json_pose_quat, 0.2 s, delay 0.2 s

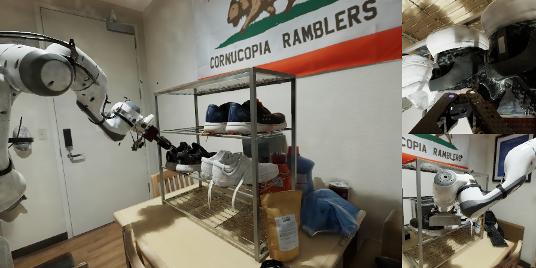R 662 144 328, 61 -45 -65, 60 80 1, 45. Camera 110 -657 514, 67 73 -12, 73 -68 -6
{"arm": {"position": [0.662, 0.144, 0.328], "rotation": [0.398, 0.287, 0.862, -0.126], "gripper": 0.045}}

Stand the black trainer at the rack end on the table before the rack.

{"arm": {"position": [0.668, 0.145, 0.316], "rotation": [0.402, 0.277, 0.863, -0.128], "gripper": 0.042}}
